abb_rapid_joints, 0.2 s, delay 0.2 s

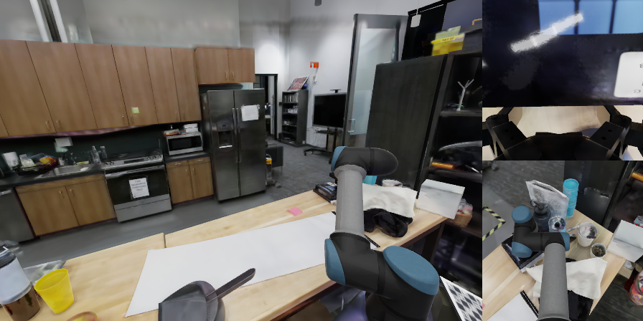R joints -179 -31 54 -118 -96 -129, 845 131 17, 9 -10 -99, 76 65 0, 85. Camera -550 202 683, 84 44 -31, 44 -89 -6
MoveAbsJ [-178.5,-30.9,53.6,-117.6,-95.9,-129.3], vmax, fine, tool0;
g_MoveTo 84.9;

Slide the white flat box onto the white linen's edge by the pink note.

MoveAbsJ [-175.7,-34.7,59.9,-119.2,-95.7,-126.5], vmax, fine, tool0;
g_MoveTo 85.0;
